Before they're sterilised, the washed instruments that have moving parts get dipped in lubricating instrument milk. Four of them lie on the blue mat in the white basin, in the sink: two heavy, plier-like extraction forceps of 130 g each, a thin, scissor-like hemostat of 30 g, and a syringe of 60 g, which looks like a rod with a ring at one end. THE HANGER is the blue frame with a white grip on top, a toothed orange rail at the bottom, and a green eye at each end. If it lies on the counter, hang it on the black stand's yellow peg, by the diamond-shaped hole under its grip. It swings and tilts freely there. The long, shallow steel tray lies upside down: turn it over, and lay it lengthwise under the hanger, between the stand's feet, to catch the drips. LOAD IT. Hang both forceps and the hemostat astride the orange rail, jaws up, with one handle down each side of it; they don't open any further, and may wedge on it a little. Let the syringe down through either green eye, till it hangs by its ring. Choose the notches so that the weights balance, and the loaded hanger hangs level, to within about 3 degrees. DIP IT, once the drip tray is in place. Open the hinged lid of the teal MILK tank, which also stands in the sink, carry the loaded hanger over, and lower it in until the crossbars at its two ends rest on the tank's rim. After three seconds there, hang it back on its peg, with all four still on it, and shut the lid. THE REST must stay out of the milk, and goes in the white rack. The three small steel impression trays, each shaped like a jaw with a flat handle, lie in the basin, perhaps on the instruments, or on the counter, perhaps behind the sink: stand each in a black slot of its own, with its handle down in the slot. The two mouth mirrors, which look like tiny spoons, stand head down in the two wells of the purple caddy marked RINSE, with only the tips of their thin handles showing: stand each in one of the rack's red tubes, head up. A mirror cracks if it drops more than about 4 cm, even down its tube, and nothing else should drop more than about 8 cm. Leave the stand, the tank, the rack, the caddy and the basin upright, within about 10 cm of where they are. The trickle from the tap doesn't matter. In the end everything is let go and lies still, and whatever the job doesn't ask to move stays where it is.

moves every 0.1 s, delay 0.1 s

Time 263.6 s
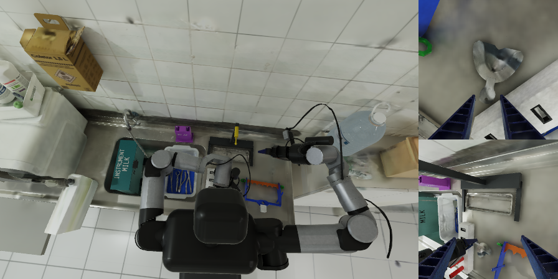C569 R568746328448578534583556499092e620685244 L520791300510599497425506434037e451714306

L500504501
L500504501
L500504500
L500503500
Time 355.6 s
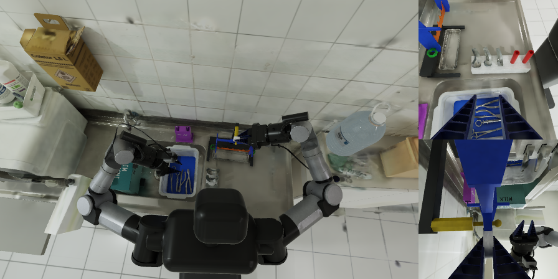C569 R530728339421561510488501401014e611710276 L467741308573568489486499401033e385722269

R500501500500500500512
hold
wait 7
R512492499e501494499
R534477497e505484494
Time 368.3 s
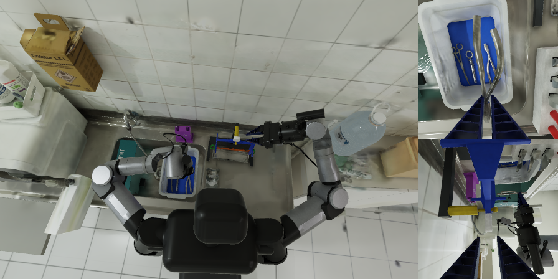C569 R541720338421561510488501401025e613705273 L466769311503599515598499482012e402704291

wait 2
L502500499499498499490e500500500
L508501493495493496490e500499500
L516501487489486492490e500498500
L523499483484479489490e499498499
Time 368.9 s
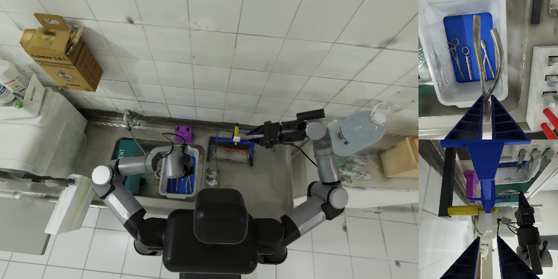C569 R541720338421561510488501401025e613705273 L470769307508599507599492492012e402704291

L530494483480472487490e499497499
L536487485477467485490e499497499
L541479490475463485490e499496499
L544472498472461485490e500496499
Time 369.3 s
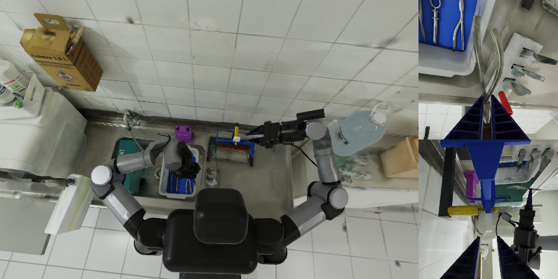C569 R541720338421561510488501401025e613705273 L485764300532593483588478543012e402703291

L544466508471460485490e500496499
L541462518470461487490e499496499
L536461525472464488490e500497500
L530462531474467488490e499497499
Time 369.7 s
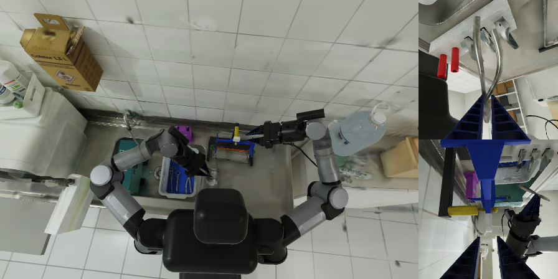C569 R541720338421561510488501401025e613705273 L501750304559576473551491585012e401701291

L521467530478473490490e499497499
L513476527483480493490e500498499
L507485517490488496490e500499500
L502495508497495499490e500500500
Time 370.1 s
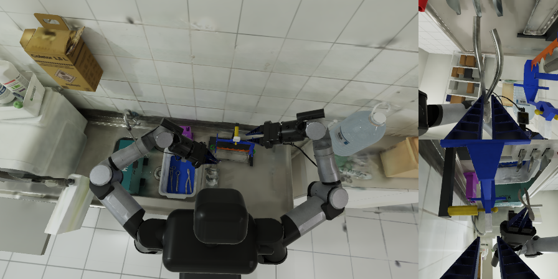C569 R541720338421561510488501401025e613705273 L509737315578559477517514597012e401700290

L501498502
hold
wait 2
R497500498502497498500e498498502
R486499494509491494500e496492505
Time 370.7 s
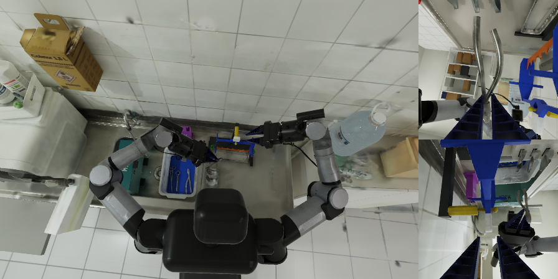C569 R541720338422562509490502401025e612703274 L509737315578559478517514598012e401700290

R474497487517484488500e494485507
R465497480524477483500e491478509
R462497475530472480500e490473508
R464500472533468478500e489469506
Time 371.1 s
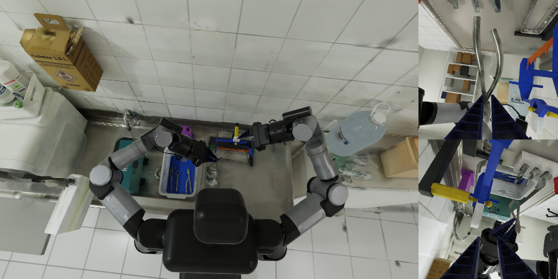C569 R530720332432573509518528406025e609698276 L509737315578559478516514598012e401700290

R469503471534466477500e488467503
R475506472533467477500e488468500
R482508474529469479500e490470498
R489508478525473481500e491474496
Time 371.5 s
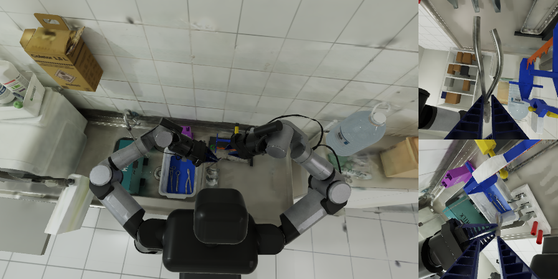C569 R517721320453586521573551454025e604684278 L509737315578559478516514598012e401700290

R494507485519479485500e493480495
R497504491511487491500e496488497
R500502497504496497500e499496498
hold
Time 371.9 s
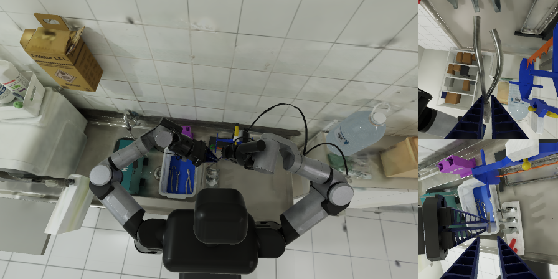C569 R516723315461588528586546478025e602678277 L509737315578559478516514598012e401700290

hold
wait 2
R497506501
R495510503
R495512502
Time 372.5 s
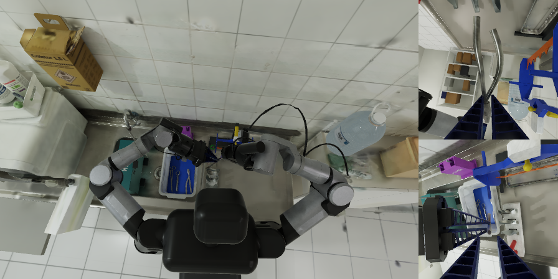C569 R515725316460587529586546478025e602678277 L509737315578559478516514598012e401700290

R496510501
R497509500
R498507501
R498507501
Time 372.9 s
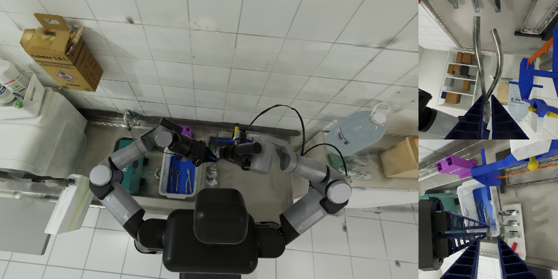C569 R514728317460587529586546478025e601679278 L509737315578559478516514598012e401700290

R497506501
R497506500
R498505500
R499504500500499500475
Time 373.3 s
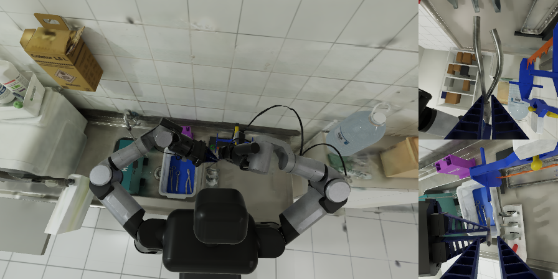C569 R513730318460587529586546478025e601680279 L509737315578559478516514598012e401700290

R499502499500500500475
R500501499500500500488
R500501499500500500492
R500501499500500500492
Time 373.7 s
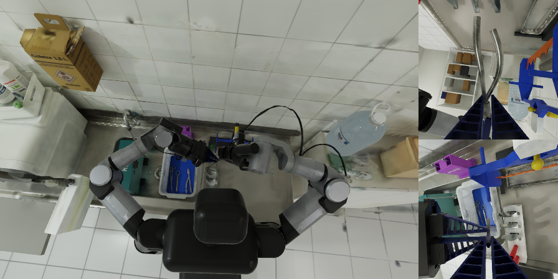C569 R513730318460587529586546478009e601680279 L509737315578559478516514598012e401700290

R500501499500500500492
hold
R500500500
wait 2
L500500500500500500515
L500500500500500500515
L500500500500500500512
hold
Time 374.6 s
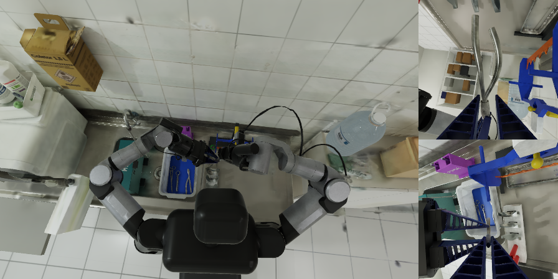C569 R513730317460587529586546478009e601680279 L509737315578559478516514598025e401700290

hold
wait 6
L491495503e497498497
L476484507e491493491
L472481509e490491489
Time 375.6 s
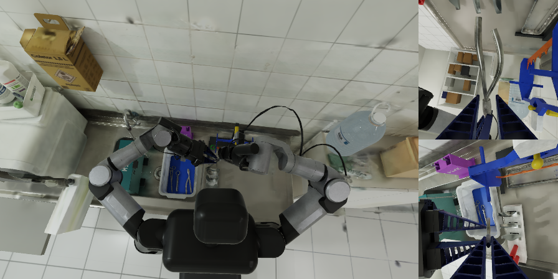C569 R513730317460587529586546478009e601680279 L505734316578559477517515597025e400699289

L486489506e495495494
L497498502
hold
hold
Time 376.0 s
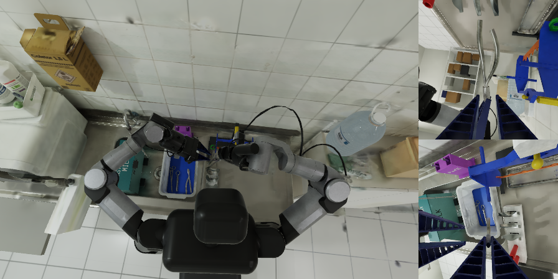C569 R513730317460587529586546478009e602680278 L501731318578559478516515598025e398698287

hold
R518502508506500495492e507500493
R559502526519500484492e521500475
R591498534527502475492e530500460
R578495524521503479492e524500465
R534497507509501490492e510500483
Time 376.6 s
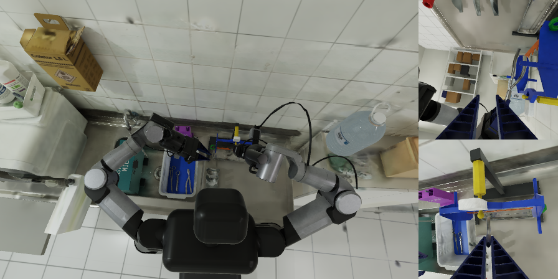C569 R541729329484581556596527488009e609680269 L501731318578559478516514598025e398698287

R506501499
hold
hold
hold
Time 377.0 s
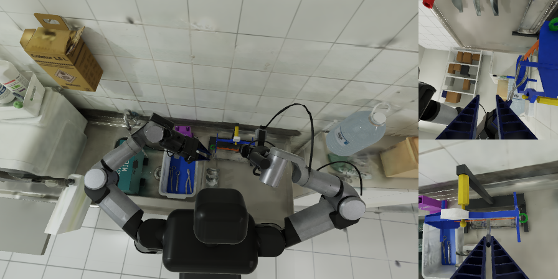C569 R543729329486581557596525488009e611680266 L501731318578559478516514598025e398698287

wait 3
R500504503
R499507506
R498511504
R498511503
R498511504502501500492
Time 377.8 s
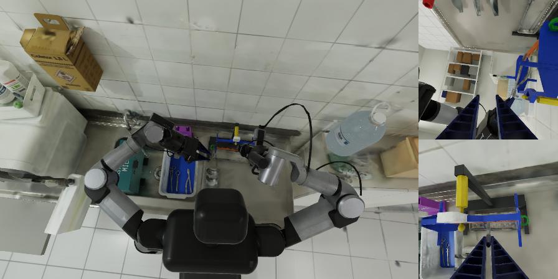C569 R542732331486581558596525488009e610681267 L501731318578559478516514598025e398698287

R498510506506501499492
R498511504505501499492
R497512502503500499492
R496513502
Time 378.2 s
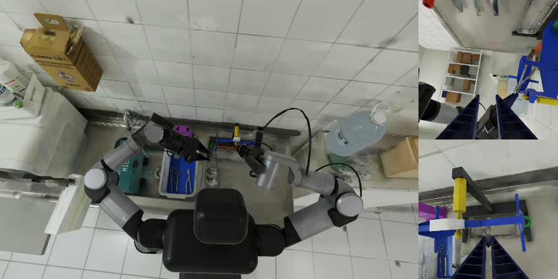C569 R542735334489576564596524488009e610682269 L501731318578559478516514598025e398698287

R496515501
R495519501497500499492
R493522500495499498492
R495521502495499498492
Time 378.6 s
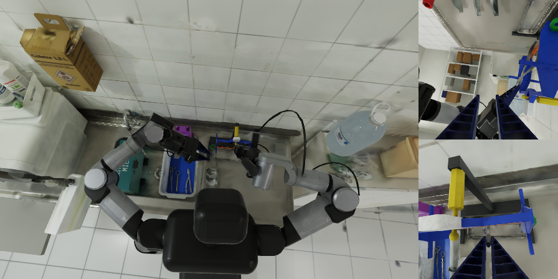C569 R539741334489577562597523489009e609684271 L501731318578559478516514598025e398698287

R497519504496500499492
R499512503
R499510503497500499492
R498511504497500500492
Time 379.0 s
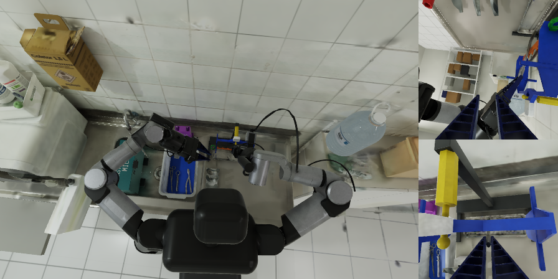C569 R538747335490580559597521489009e607686276 L501731318578559478516514598025e398698287

R499512504497500500492
R500507502
R500505502498500500492
R499506503
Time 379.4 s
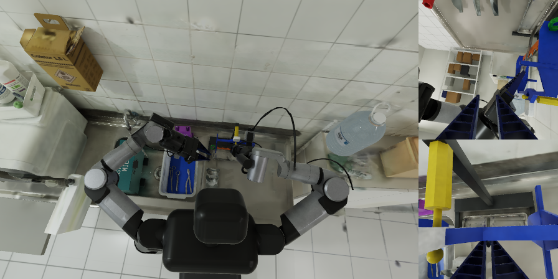C569 R537750337490582556597520488009e606688278 L501731318578559478516514598025e398698287

R499507502498500500492
R499507502
R499507502498499500492
R499507502
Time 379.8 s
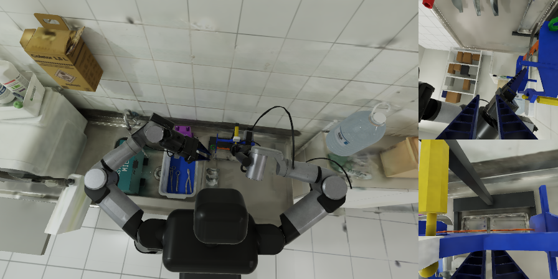C569 R537753338490583555597520489009e605689279 L501731318578559478516514598025e398698287

R500504501
R500502501
R501502500
R500502500
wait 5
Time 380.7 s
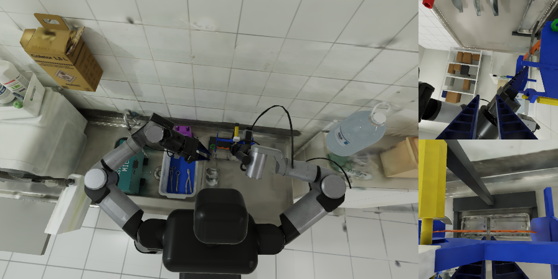C569 R537754338489583554597520489009e605689280 L501731318578559478516514598025e398698287

hold
R501501499499500500514
R501501499499500500510
R500500500500501500507
hold
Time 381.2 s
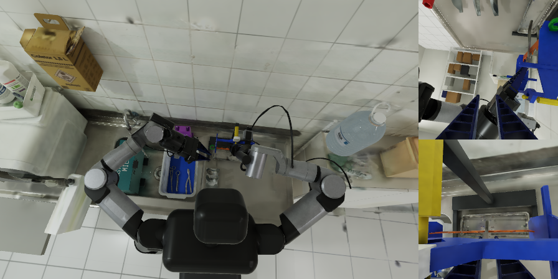C569 R537754338490584553597520488019e605689280 L501731318578559478516514598025e398698287

hold
hold
hold
hold
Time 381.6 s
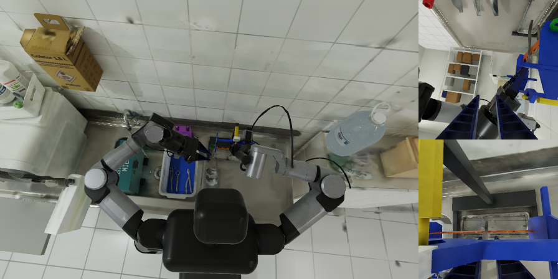C569 R537754338490584554597520488019e605688279 L501731318578559478516514598025e398698287

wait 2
R502488494e502493495
R504468482e505482486
R504461481e506480483
R501478491e503490491
R501494498
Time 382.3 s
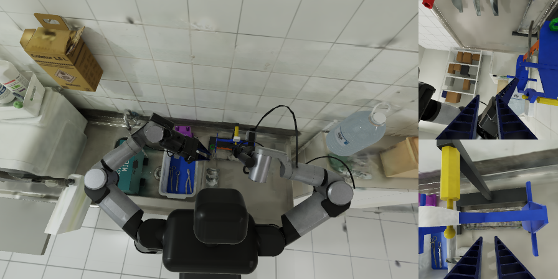C569 R538743332490584554597520488019e606684275 L501731318578559478516514598025e398698287

hold
hold
hold
hold
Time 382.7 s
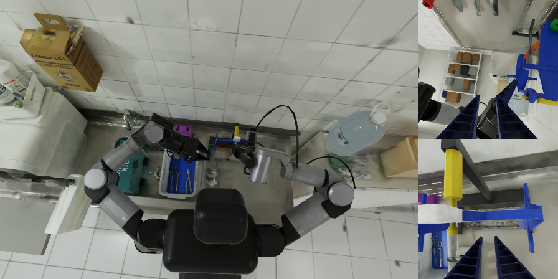C569 R538743332490584554597520488019e606683275 L501731318578559478516514598025e398698287

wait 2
L499504499501501501500e500501500
L495517496503504504500e501502501
L489534493507507509500e502503502
L483550489510511514500e502504503
L477558487512515517500e504504504
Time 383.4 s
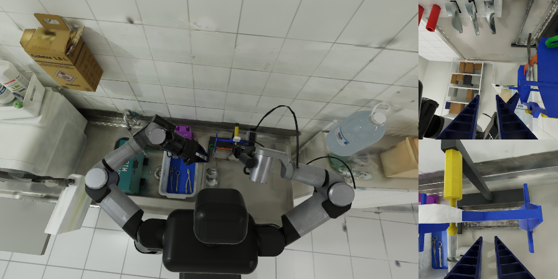C569 R538743332490584554597520488019e606683275 L497744316568570478524507597025e399699288

L470563488514518519500e504505505
L464562490515520521500e504505505
L460559492515522521500e505506505
L458554496515523520500e504506504
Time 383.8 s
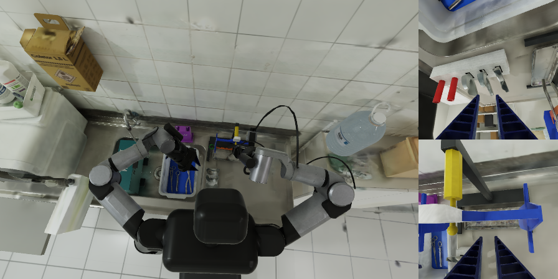C569 R538743332490584554597520488019e606683275 L482770313537591482551496586025e401701290

L459547499514522519500e504506504
L462538501512521518500e504505504
L467529503510520515500e504505504
L473522505509517512500e503504503
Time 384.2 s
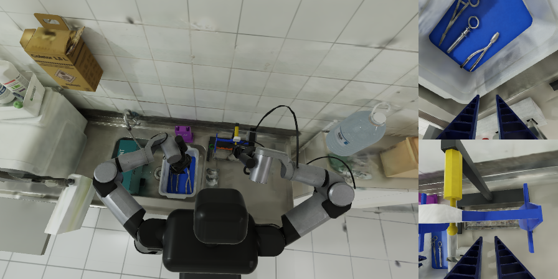C569 R538743332490584554597520488019e606683275 L465787315508599494575498566025e402703291

L480515504506512509500e502503502
L489508501503507506500e502502502
L496503500501503502500e501501501
hold
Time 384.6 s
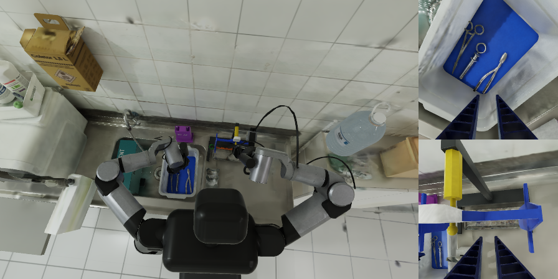C569 R538743332490584554597520488019e606683275 L460791317499600500583501556025e403704292

hold
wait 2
L497506498500502502500e501502501
L489519495501506505500e503507502
L480534490501512509500e504514503
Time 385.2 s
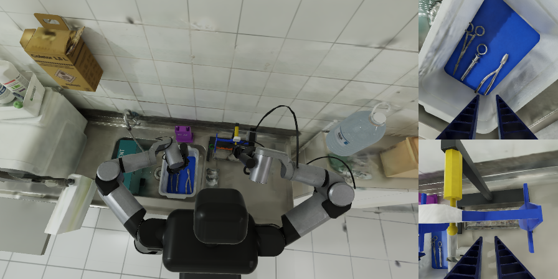C569 R538743332490584554597520488019e606683275 L458794316496600501585503553025e403706293

L475543485500518512500e506521504
L474546481500521513500e507524504
L475545479500522512500e507524503
L479539479499521510500e506522502
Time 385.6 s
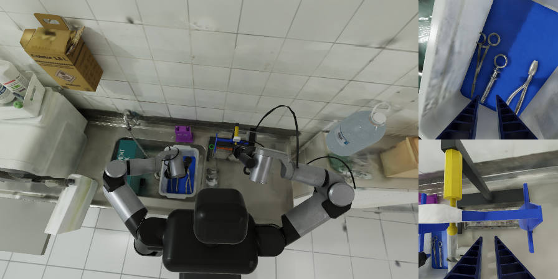C569 R538743332490584554597520488019e606683275 L447812311479598507594518527025e405714294

L486529482499517508500e505519501
L492517488499511505500e503512500
L498507494499505501500e501504500
hold
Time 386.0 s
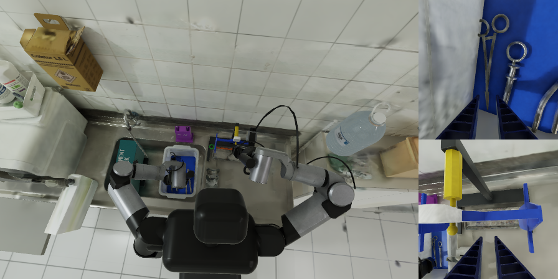C569 R538743332490584554597520488019e606683275 L443820305473596509596526511025e407719294

hold
hold
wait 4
L499501500500500500496
L499502500
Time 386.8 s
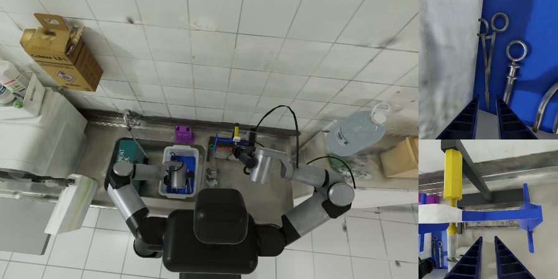C569 R538743332490584554597520488019e606683275 L443820306474596510596525510025e407719294

L499503500
L499504500
L499504500
L499504500
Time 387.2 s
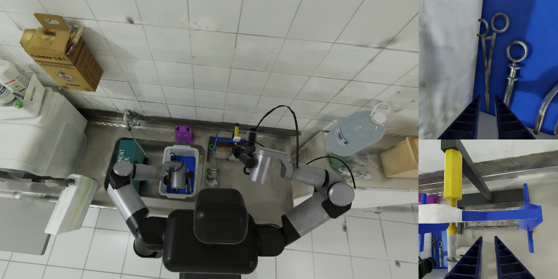C569 R538743332490584554597520488019e606683275 L443821306474596510596525510022e407720294

L499504500500500501495
L498504500500500501495
L498504500
L498504501
